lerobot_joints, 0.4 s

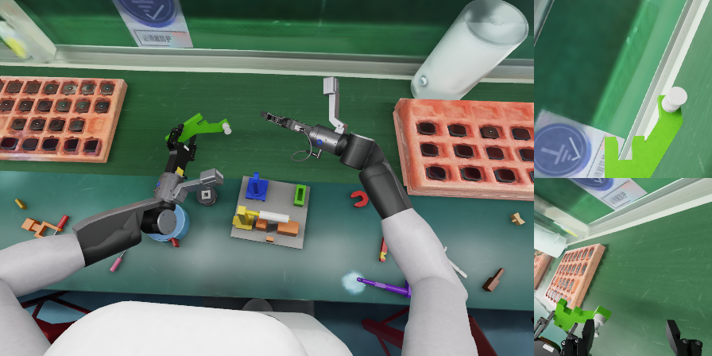R joints 30 30 -36 -76 85 36 8, 563 -32 153, 51 79 -34, 31 -54 -78, 69. L joints -37 54 88 -99 -13 23 48, 511 209 132, 99 -9 -15, -17 -41 -89, 44. Camera 142 -32 841, 33 1 -94, 4 -100 0
{"right_j1.pos": 29.5, "right_j2.pos": 29.7, "right_j3.pos": -35.9, "right_j4.pos": -75.7, "right_j5.pos": 85.5, "right_j6.pos": 36.3, "right_j7.pos": 8.2, "right_grip.pos": 98, "left_j1.pos": -37.0, "left_j2.pos": 54.1, "left_j3.pos": 87.6, "left_j4.pos": -99.2, "left_j5.pos": -13.4, "left_j6.pos": 23.2, "left_j7.pos": 48.5, "left_grip.pos": 62}

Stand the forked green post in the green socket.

{"right_j1.pos": 35.8, "right_j2.pos": 21.9, "right_j3.pos": -39.6, "right_j4.pos": -66.8, "right_j5.pos": 107.0, "right_j6.pos": 41.0, "right_j7.pos": -8.8, "right_grip.pos": 99, "left_j1.pos": -37.0, "left_j2.pos": 54.1, "left_j3.pos": 87.6, "left_j4.pos": -99.2, "left_j5.pos": -13.4, "left_j6.pos": 23.2, "left_j7.pos": 48.5, "left_grip.pos": 39}
